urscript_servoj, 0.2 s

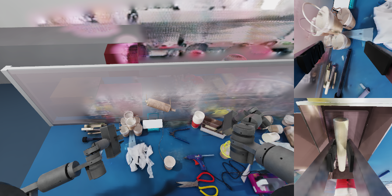R joints 144 -85 7 -59 -45 74 57, 642 -532 32, 15 30 -94, -90 44 -1, 16. L joints 75 81 -37 -95 19 75 8, 512 173 171, 65 -23 -73, -76 -27 -59, 68. Torso joints 194. Base. Camera 59 0 960, 71 1 -71, 0 -100 -1
servoj([2.5062, -1.4794, 0.1156, -1.0360, -0.7892, 1.2928, 0.9871]) # right
rq_move(212) # right
servoj([1.3154, 1.4126, -0.6464, -1.6556, 0.3257, 1.3139, 0.1441]) # left
rq_move(75) # left
set_torso([0.194])
set_base([0.000, 0.000, 0.0000])

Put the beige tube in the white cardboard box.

servoj([2.5026, -1.4754, 0.1188, -1.0252, -0.7888, 1.2854, 0.9871]) # right
rq_move(176) # right
rq_move(77) # left
set_base([0.000, 0.000, 0.0007])
